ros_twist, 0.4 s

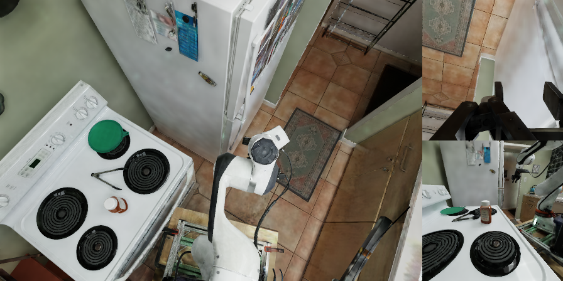R 452 -49 296, 43 -8 -90, 5 100 -7, 48. Camera 101 75 1159, 34 8 -94, 23 -97 0

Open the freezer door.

twist: {linear: {x: 0.125, y: 0.123, z: 0.024}, angular: {x: 0.08, y: -0.72, z: 0.18}}
gripper: {position: 0.035}
